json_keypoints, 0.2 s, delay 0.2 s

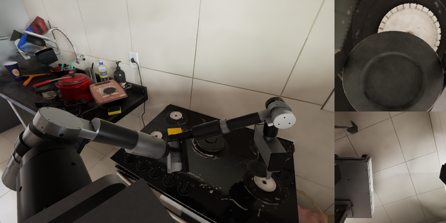R 463 -415 104, 4 1 -100, 1 -100 -1, 82. L 668 128 84, 14 -15 -98, -70 -71 0, 78. Base. Head 51 34. Camera 112 57 623, 52 64 -56, 78 -62 1
{"right": {"points": [458.5, -416.4, 223.7, 462.8, -364.0, 104.4, 463.7, -465.9, 103.3]}, "left": {"points": [650.5, 146.2, 201.3, 633.4, 93.9, 84.1, 702.0, 163.1, 83.7]}, "base": [0.0, 0.0, 0.000], "head": [0.890, 0.594]}

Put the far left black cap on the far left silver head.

{"right": {"points": [458.3, -416.4, 223.6, 462.7, -364.2, 104.3, 463.6, -466.1, 103.2]}, "left": {"points": [659.2, 108.1, 163.0, 644.9, 60.9, 45.8, 706.1, 118.4, 45.3]}, "base": [0.0, 0.0, -0.003], "head": [0.888, 0.592]}
